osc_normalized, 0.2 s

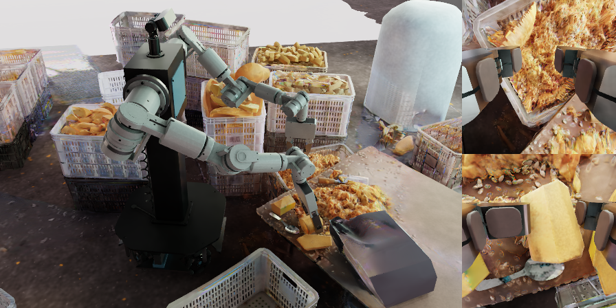R 692 -69 339, 29 16 -94, 35 -94 -5, 23. L 635 406 399, 4 34 -94, 99 -12 0, 63. Camera 456 -1499 1675, -9 82 -56, 99 10 0

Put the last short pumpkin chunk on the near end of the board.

[0.011, 0.002, -0.018, 0.000, 0.001, -0.008, 0.10, 0.008, 0.002, 0.002, 0.000, 0.000, 0.000, -0.97]
